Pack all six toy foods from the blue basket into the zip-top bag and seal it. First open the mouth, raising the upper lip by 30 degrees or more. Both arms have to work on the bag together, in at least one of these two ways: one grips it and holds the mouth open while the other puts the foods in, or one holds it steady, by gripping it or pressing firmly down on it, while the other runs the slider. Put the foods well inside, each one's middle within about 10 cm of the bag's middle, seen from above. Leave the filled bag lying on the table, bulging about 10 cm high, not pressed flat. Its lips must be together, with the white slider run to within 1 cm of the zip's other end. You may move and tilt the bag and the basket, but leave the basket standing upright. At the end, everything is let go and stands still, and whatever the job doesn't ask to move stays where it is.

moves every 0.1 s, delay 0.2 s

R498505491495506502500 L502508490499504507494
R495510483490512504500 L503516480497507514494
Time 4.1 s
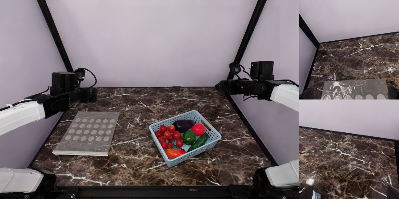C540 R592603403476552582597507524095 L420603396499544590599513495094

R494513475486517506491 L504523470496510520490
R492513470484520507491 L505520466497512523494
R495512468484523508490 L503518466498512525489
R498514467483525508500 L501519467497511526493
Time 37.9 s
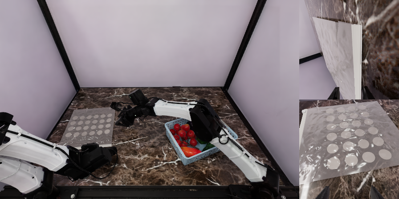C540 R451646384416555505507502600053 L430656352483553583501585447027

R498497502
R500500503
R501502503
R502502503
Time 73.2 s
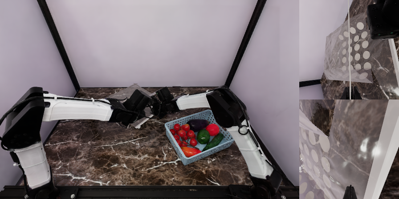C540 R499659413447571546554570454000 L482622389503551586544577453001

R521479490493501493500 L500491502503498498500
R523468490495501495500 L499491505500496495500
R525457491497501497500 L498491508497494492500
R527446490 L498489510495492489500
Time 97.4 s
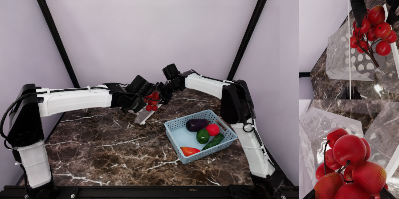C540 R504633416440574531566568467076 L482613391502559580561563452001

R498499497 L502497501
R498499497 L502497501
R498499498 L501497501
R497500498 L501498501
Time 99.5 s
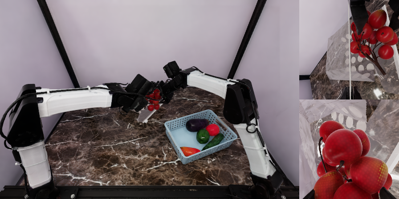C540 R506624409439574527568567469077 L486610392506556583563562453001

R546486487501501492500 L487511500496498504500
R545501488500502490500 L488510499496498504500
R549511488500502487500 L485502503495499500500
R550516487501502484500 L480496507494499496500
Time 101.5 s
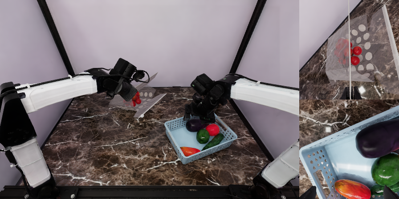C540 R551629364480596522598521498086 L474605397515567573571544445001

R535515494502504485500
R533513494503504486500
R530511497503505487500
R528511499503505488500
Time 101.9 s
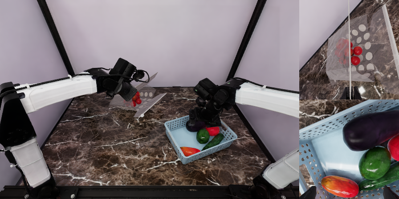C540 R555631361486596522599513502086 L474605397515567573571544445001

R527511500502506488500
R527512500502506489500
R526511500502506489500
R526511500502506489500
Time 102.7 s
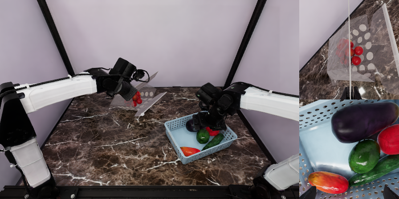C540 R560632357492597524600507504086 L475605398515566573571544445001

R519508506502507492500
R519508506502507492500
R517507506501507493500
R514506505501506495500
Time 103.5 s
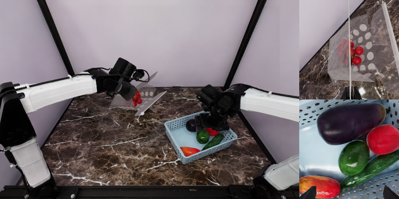C540 R564634358500597526600500500086 L474604398515566574571545446001

R498501501
R498499501
R498499501
R498498501
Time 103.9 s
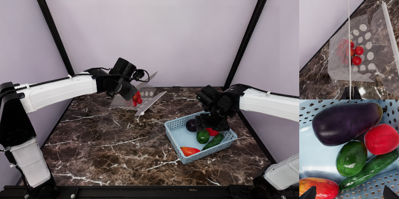C540 R565634358501597525600499499086 L474604398515566574571545446001

R498498501
R498498501
R498498501
R498498501
R498498501
R498498501
R498498501
R498498500
R498498500
R497513503500499501507
R497528505500499501507
R497528505500499501505
R500536503
R499534503
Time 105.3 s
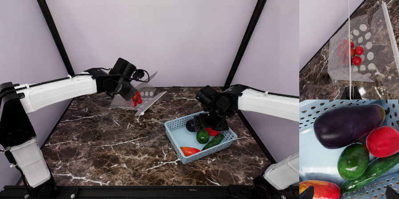C540 R564638359501597525600500498093 L474605398515566574571545446001

R499528503
R500527502
R499524503
R500521502
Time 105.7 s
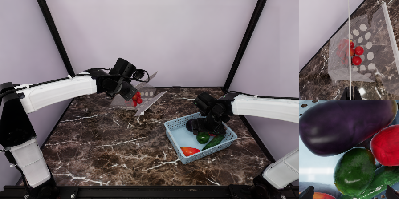C540 R564645361501597525600500498093 L474605398515566574571545446001

R501522500
R502520499
R502519499
R503518498
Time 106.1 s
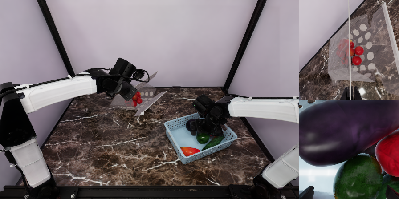C540 R563650362500597526600501498093 L474605398515566574571545446001

R502516497
R504513496499498499489
R505511495499498499489
R506510494499498499479
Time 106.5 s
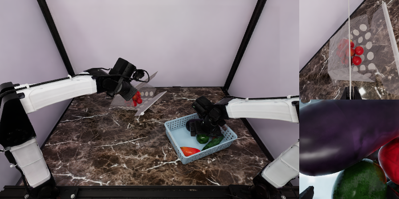C540 R563652363500596526600501498087 L474605398515566574571545446001

R507510493499498499486
R507509493498498499479
R507508494499498499487
R506507494499498499490
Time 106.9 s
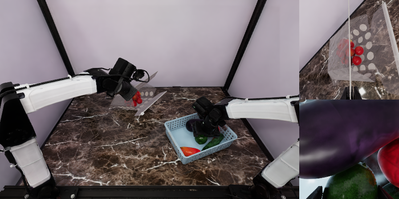C540 R564653363500597526600501498065 L474605398515566574571545446001

R505507494499498499493
R504507494499498499494
R504507494499498499494
R504506494499498499504
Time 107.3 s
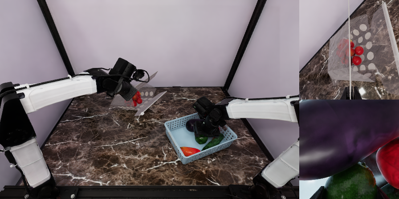C540 R564653364500597526600501498064 L474605398515566574571545446001

R504506494
R504506494
R504505494
R504505494
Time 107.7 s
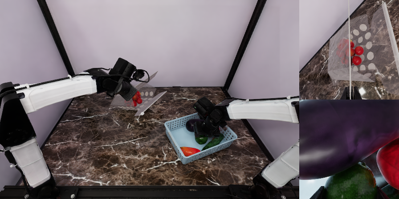C540 R564653363499596527600501499064 L474605398515566574571545446001

R504505494497500498500
R504505494497500498500
R502492496497500498500
R500479499497500498500
R499457499497501498500
R498436501
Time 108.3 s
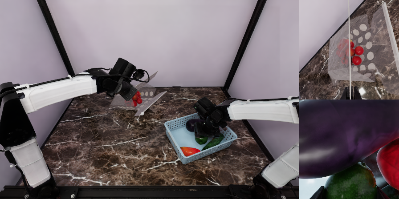C540 R565653363499596527600501500063 L474605398515566574571545446001

R496420503
R499414500
R493426499499503503500
R485440500497504506500
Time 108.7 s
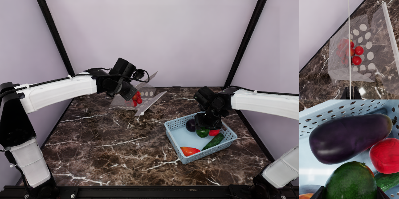C540 R563631366499596528600502500063 L474605398515566574571545446001

R473462504495506510500
R463479508494508513500
R457490510493509515500
R453491512495510517500
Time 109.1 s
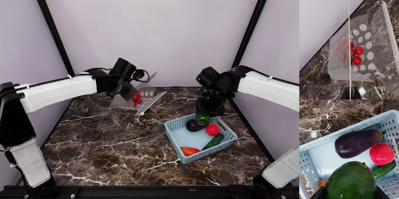C540 R558620369493596527600509497063 L474605398515566574571545446001

R449486516497510519500
R447483519499510520500
R443482522500510522500
R442483523500511522500
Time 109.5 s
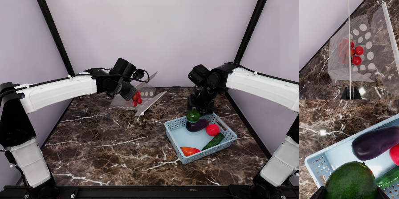C540 R547621373483596522597520488063 L474605398515566574571545446001

R442482523500511522500
R441481524500511523500
R441480525500510523500
R441480524500510523500
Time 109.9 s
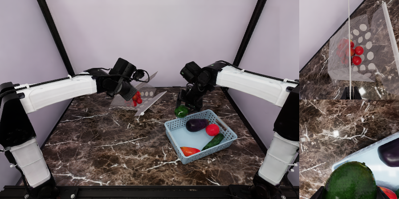C540 R532620380469592522591536478063 L474605398515566574571545446001

R440479525500510523500
R439478524500510524500
R439477524500510524500
R439475524501510524500
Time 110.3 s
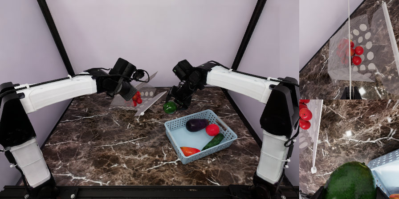C540 R519620386456587524582549470063 L474605398515566574571545446001

R439474524501510524500
R439473524501509524500
R442483525501507520500
R446492526501504515500
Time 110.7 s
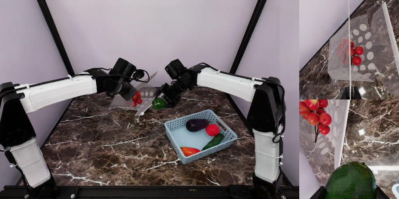C540 R507619392447580527571560463063 L474605398515566574571545446001

R459493520502502511500
R461497518502501508500
R464497515502501507500
R465490515503501508500
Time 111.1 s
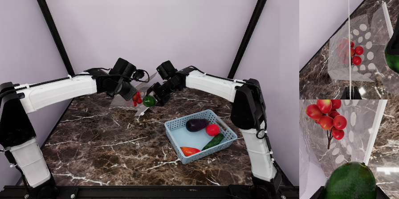C540 R497624399442577528566564460063 L474605398515566574571545446001

R468495511502500506500
R473497509502500505500
R474494510502500506500
R478494506502500505500
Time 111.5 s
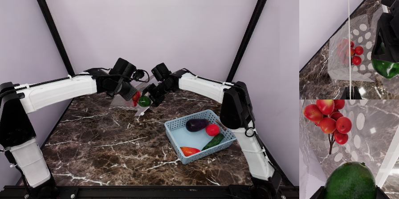C540 R491627403441575529564566460063 L474605398515566574571545446001

R480493504502501505500
R480491502502500505500
R480490503502500505500
R479489505503500505500
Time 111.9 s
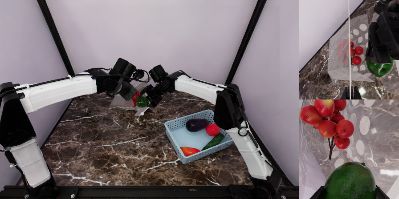C540 R489631405441576528565565460063 L474605398515566574571545446001

R481491504502501505500
R482492503502501505500
R484490501501501504500
R484487501502500505516
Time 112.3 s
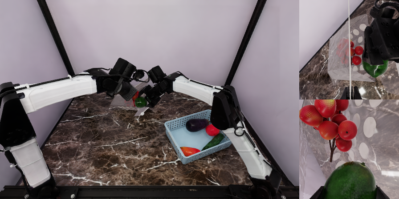C540 R487633407441575529564565460063 L474605398515566574571545445001

R485484501502500505516
R487485499502500504513
R487485498502500504500
R488487498502500504500
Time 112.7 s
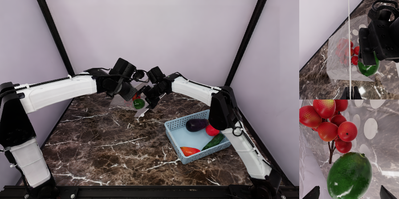C540 R486633407440575529564566461078 L474605397515566573571544445001

R490490497501500503500
R493494499
R496494501
R499498502
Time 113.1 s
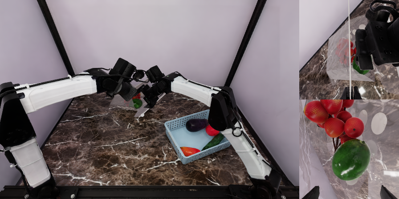C540 R483630406438573530562568462078 L474605397515566573571544445001

R501501501
R501502501
R501502501
R501502501
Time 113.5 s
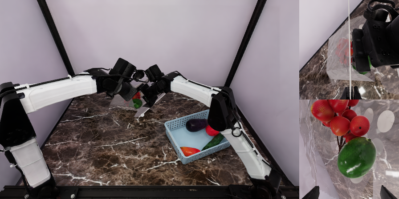C540 R482629406438572530561569461078 L474605397515566573571545445001

R501502501
R501502501
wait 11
R512486494
R523471489
R530465481501503501484
R532449478505504504484
R528455474510509507460
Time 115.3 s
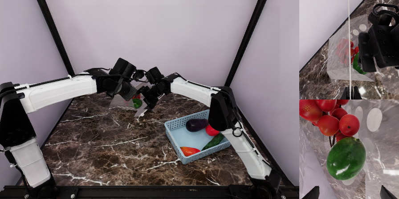C540 R488632402441576527564565458069 L474605397515566573571545445001

R520467476515514509460
R503487493514513508467
R482498508511509507489
R467500523509505507500
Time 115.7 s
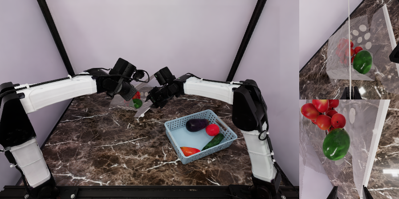C540 R495628395441572537558569457022 L474605397515566573571545445001

R468509527506504504500
R470511526504503502500
R471506521504502502500
R478495513504501502500
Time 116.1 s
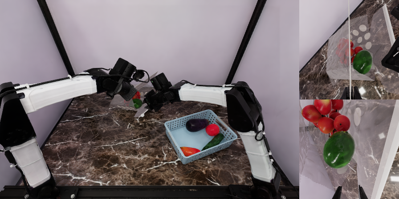C540 R487635402441569541555572458021 L474605397515566573571545445001

R480493510504501502500
R481493509503501501500
R481495510503501501500
R487498506
